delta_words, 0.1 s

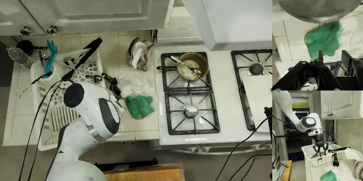R -62 804 173, 30 94 13, -5 -12 99, 40. Camera 975, 0 96 28, 100 0 0

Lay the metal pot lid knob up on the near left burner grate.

R left 39 up 17 near 14 tipnear 1 ccw 3 tipright 4 close 1
